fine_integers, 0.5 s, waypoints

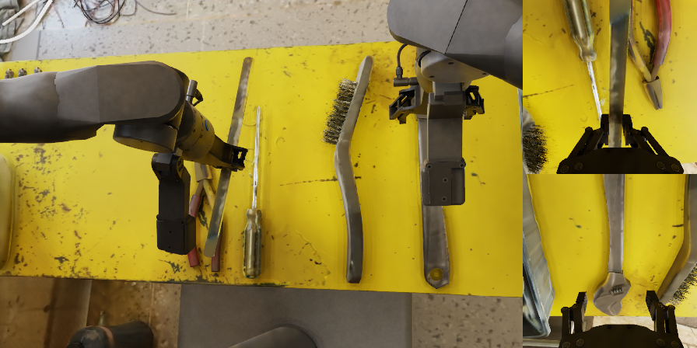R 365 -258 118, 0 0 -100, -4 100 0, 71. L 310 26 81, -1 0 -100, 16 99 -1, 16. Camera 156 -206 843, 18 23 -96, 4 -97 -22
36490,-25769,11847,-677,31384,65,7145,31019,2644,8144,-2521,-31191,84,1646

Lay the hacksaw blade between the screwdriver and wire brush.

36431,-25873,11811,-669,31374,74,7199,29731,-2909,7644,-744,-31209,47,0
